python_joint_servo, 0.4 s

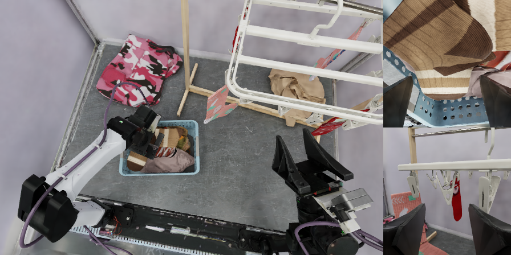R joints 12 44 36 40 -11 6, 286 -203 427, 77 36 53, 42 -91 1, 57. L joints -20 95 66 -56 -4 -8, 255 215 69, 9 3 -100, -22 -97 -5, 85. Camera 149 0 858, 28 5 -96, 17 -99 0
right.servo_j([0.205, 0.769, 0.633, 0.699, -0.185, 0.106])
right.gripper.move(0.057)
left.servo_j([-0.354, 1.656, 1.145, -0.978, -0.072, -0.131])
left.gripper.move(0.085)

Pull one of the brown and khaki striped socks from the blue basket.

right.gripper.move(0.058)
left.servo_j([-0.350, 1.655, 1.130, -0.971, -0.079, -0.138])
left.gripper.move(0.086)
